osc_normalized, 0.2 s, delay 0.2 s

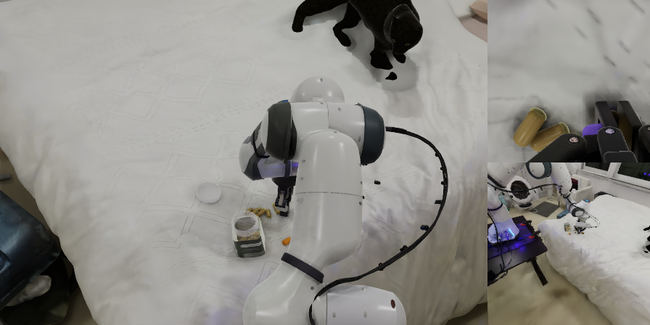R 597 -250 23, -1 1 -100, -77 64 1, 9. Camera -607 420 1454, 67 -31 -68, -42 -91 0

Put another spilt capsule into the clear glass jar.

[0.015, -0.006, 0.100, -0.005, -0.002, -0.007, 1.00]
